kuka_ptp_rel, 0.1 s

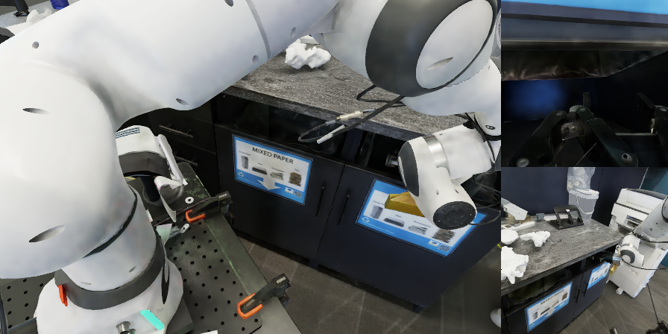R joints -8 64 1 -87 112 127 -149, 752 57 -132, 65 66 -38, -70 71 5, 54. Camera 55 -263 436, 35 62 -70, 87 -49 0

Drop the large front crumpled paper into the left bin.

PTP_REL {A1 0.10, A2 -3.44, A3 -0.95, A4 -4.74, A5 -0.74, A6 0.72, A7 0.01}
GRIP(87.6)
